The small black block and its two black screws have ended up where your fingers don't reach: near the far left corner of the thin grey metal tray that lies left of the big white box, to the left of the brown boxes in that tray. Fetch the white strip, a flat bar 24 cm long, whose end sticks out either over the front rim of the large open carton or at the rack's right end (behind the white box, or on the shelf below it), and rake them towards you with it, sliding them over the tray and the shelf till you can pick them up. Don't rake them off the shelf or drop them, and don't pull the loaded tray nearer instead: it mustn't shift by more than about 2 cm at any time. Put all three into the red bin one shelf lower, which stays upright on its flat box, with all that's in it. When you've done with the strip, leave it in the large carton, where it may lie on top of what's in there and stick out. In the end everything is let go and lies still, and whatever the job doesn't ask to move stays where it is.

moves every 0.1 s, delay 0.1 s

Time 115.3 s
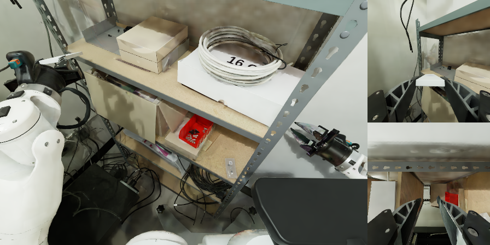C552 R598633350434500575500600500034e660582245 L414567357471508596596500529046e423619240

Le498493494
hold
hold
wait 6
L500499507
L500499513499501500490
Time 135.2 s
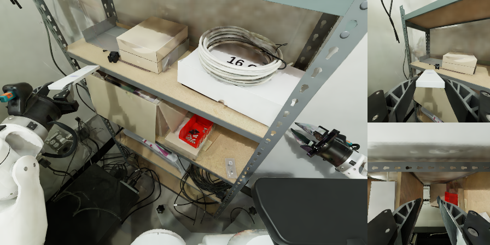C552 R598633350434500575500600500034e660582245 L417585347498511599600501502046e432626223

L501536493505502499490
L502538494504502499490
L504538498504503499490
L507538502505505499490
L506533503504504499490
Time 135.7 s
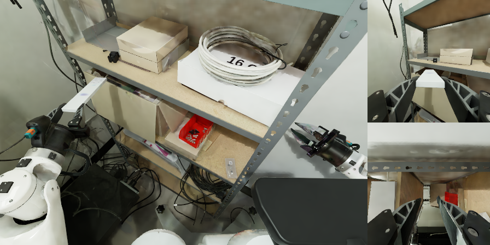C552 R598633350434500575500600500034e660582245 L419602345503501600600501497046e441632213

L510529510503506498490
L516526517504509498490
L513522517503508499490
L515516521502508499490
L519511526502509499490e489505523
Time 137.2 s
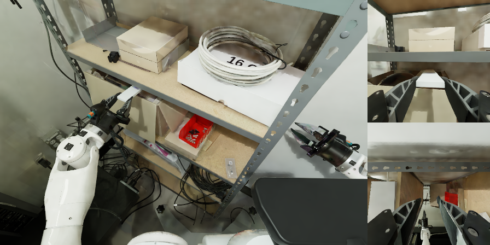C552 R598633350434500575500600500034e660582245 L446622381543493590590500457046e430632244

L513514521498504501490
L510514517498503502490
L508513514497502502490
L506509511
L504508507498501501490
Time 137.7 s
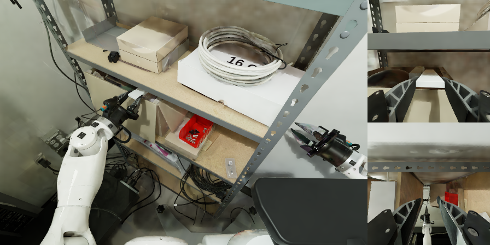C552 R598633350434500575500600500034e660582245 L451629390548498588588500452046e430632253

L503508505
L502507504
L502506504499500500490
L502506504498500501490
L501503503
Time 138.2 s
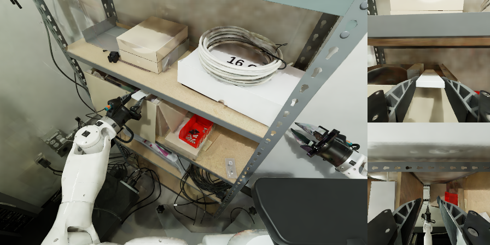C552 R598633350434500575500600500034e660582245 L453633391548501587587500452046e431633255

L500503502
L499505503
L499504502
hold
hold
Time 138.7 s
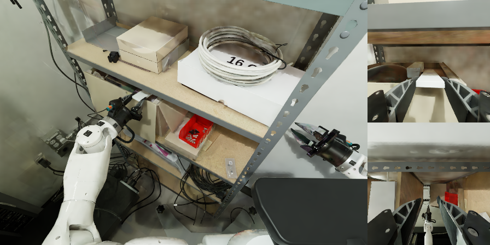C552 R598633350434500575500600500034e660582245 L453635392548502588588500452046e431633256

hold
L500500500499500500517
L500500500499500500517
L500499500500500500515
hold
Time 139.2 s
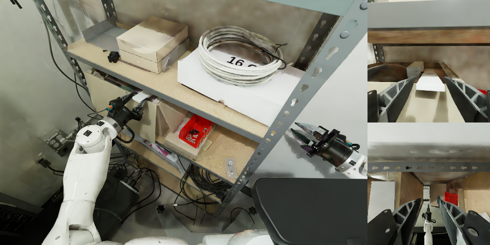C552 R598633350434500575500600500034e660582245 L453635392548502588588500452062e431633256

hold
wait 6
L498499496
L495498492
L489496484499499501500
L484492477499498501500
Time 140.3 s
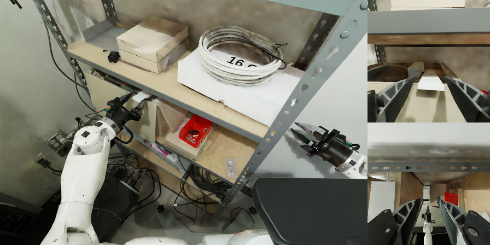C552 R598633350434500575500600500034e660582245 L451633389548502588588500452062e430631252

L478485474498494501500
L475481474496491502500
L478476481493491503500
L481473489491490504500
L486471498489490504495
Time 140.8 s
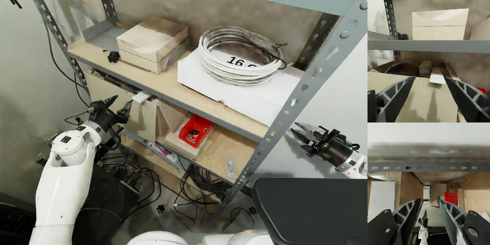C552 R598633350434500575500600500034e660582245 L439624379533514593594498467062e426624242

L490472504488491504495
L492472508488492505494
L493472509487492504500
L493471511487493504500
L491470514488494504500
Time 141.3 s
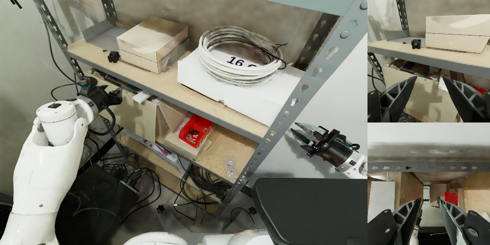C552 R598633350434500575500600500034e660582245 L434610383517539590598498482056e421605249

L487468519488494504500
L485467522488494504500
L479471527489494505500
L483475534491497504500
L488487529494498501500
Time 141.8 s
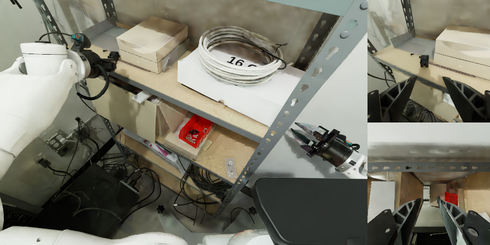C552 R598633350434500575500600500034e660582245 L429594395509556582599499489056e424564260

L492493521498498501500
L495500514
L497498511499499500500
L498497509
L498499506
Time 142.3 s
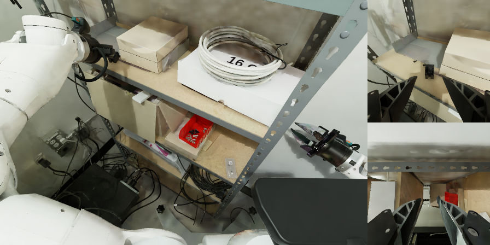C552 R598633350434500575500600500034e660582245 L428591403507558581600500492056e431556271

L499501505
L499502506
L500501508
L499502508
L499501504
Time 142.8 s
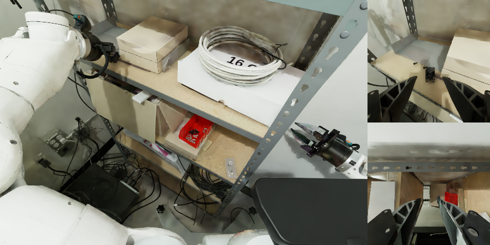C552 R598633350434500575500600500034e660582245 L428592406507558581600500492056e432555274

hold
hold
hold
L500506505499500500487
L501512509499500500487
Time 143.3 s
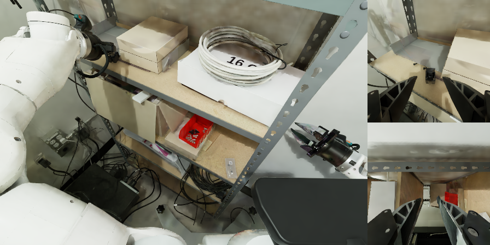C552 R598633350434500575500600500034e660582245 L427592407507559581600500492050e433556276

L502520513500500500489
L501525516500500500495
L501523513
L501517510
L500509506
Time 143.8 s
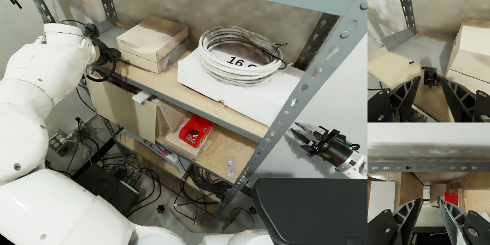C552 R598633350434500575500600500034e660582245 L428602413507559581600500492040e435558282

L500507503
L500503501500500500460
L501502500500500500460
L500500500500500500473
L500500500500500500473
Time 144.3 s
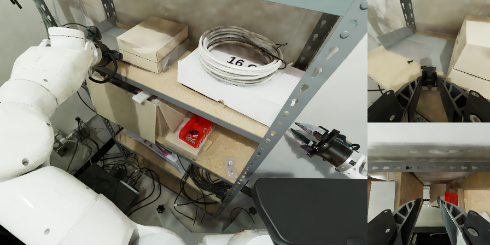C552 R598633350434500575500600500034e660582245 L428603414507559581600500492027e435559283

L500500500500500500473
L500496497
L500492495
L498485491
L497481487
L498482489
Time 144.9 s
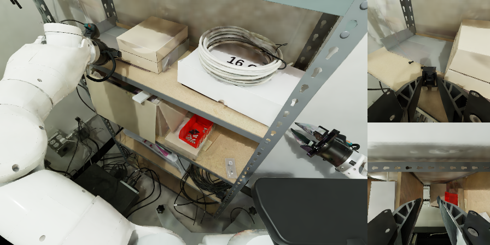C552 R598633350434500575500600500034e660582245 L428598410507559580600500492027e434558280

L499487492
L499495496
L499498499
hold
hold
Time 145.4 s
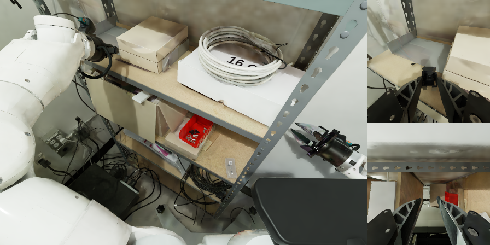C552 R598633350434500575500600500034e660582245 L428595409507559581600500491027e432558275

L500501493502500500490
L501501487504501500490
L505502476507502499490
L509501468509502499490
L510501476506502498490
L514503478506502498490
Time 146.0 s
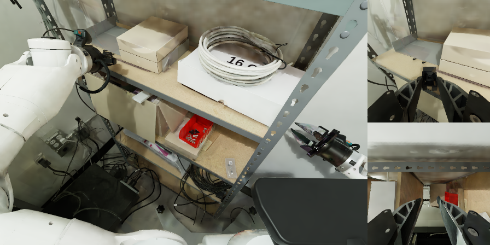C552 R598633350434500575500600500034e660582245 L430596398509550586599500490027e423570262

L512506473508500499490
L516511471508501498490
L522512475507501498490
L525514478507500498490
L525512480507500497490
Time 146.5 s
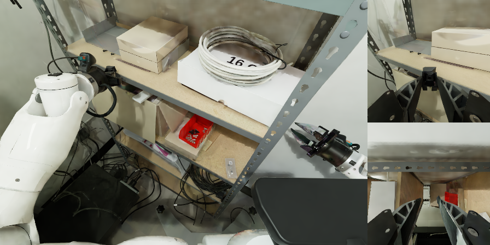C552 R598633350434500575500600500034e660582245 L436603385508540591600501491027e418600251

L523516482505500498490
L523522484e507521482
L524525484501502500490e505513481
L514516490
L515517491
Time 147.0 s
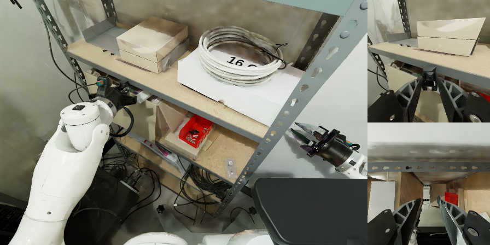C552 R598633350434500575500600500034e660582245 L446613377509535593600500490027e423618245

L520520489500502500490
L526527486499504500490e504507485
L516517491e501500490
L516517491499502500490
L520521489499502500490
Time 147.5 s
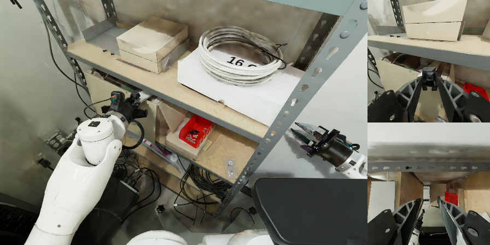C552 R598633350434500575500600500034e660582245 L454621372512535593599501487027e425622240

L525527486498504499490
L516517491
L517517493498502500490
L522521492498503501490
L528527489497505501490
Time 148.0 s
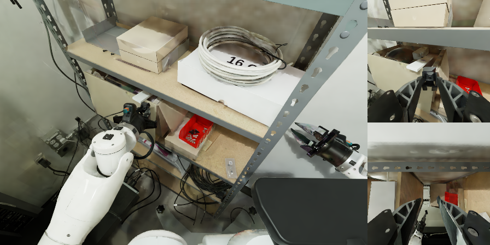C552 R598633350434500575500600500034e660582245 L464631368516538591598501482027e426624237

L517517493498503500490
L517516495496503500490
L523520496495503501490
L529524495495505502490
L519514496497504501490
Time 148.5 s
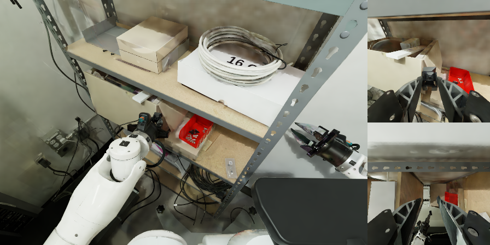C552 R598633350434500575500600500034e660582245 L476642365521544587597500476027e425623239

L518514498496503501490
L524519498494504502490
L529524497493506502490
L517514499496504501490
L518514502496503501490
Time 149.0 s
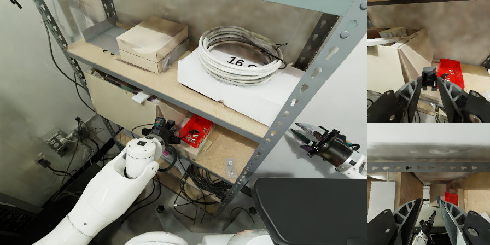C552 R598633350434500575500600500034e660582245 L486651363526552581595500469027e425624247

L524518505495504502490
L529521505494506501490
L528518510495506501490
L529516515496506501490
L528515516496506501490
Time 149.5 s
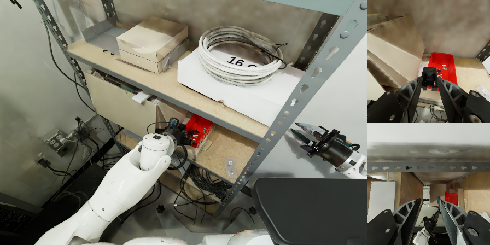C552 R598633350434500575500600500034e660582245 L499660367531560573592500461027e431631258

L526515519496506501490e512505533
L525514522497506502490e511500535
L524513522497506502490
L523516522497506501490
L520517523497505501490
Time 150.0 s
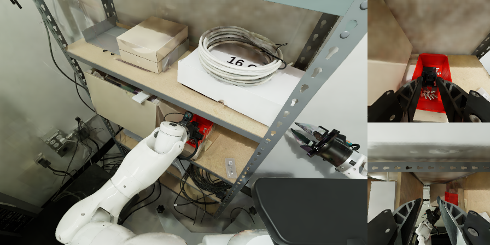C552 R598633350434500575500600500034e660582245 L512668377538565566587500450027e438634273

L515515518498503502490
L512514515498502502490e507492521
L510516513497502501490e505490520
L505514512498502502490
L505510508
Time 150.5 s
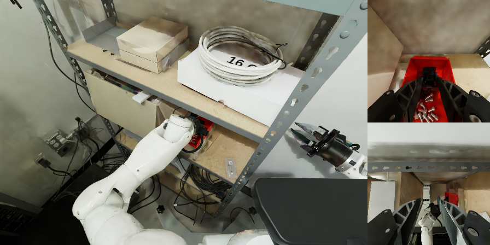C552 R598633350434500575500600500034e660582245 L518675385539569561584500447027e443633283

L504508506498501501490
L503508504
L502507504498500501490e501492509
L503507503e500491510
L500505505499500502490
